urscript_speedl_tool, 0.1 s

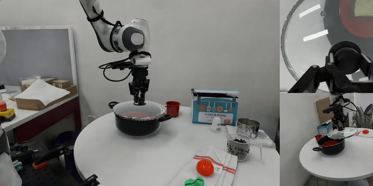R -1 252 796, -1 100 -2, 56 2 82, 46. Camera 440, 0 26 96, 100 0 0

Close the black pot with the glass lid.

speedl(in_tool([0.083, 0.082, 0.004, 0.00, 0.00, 0.00]), a=5)
rq_move(238)
